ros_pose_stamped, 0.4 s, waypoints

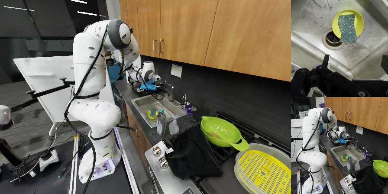R 505 331 292, 17 12 -98, -60 80 0, 88. Camera 38 -426 760, 40 78 -47, 88 -48 -4
pose: {position: {x: 0.5055, y: 0.3311, z: 0.2924}, orientation: {x: -0.312, y: 0.944, z: 0.032, w: 0.098}}
gripper: {position: 0.0882}

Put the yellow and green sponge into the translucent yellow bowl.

finished: true
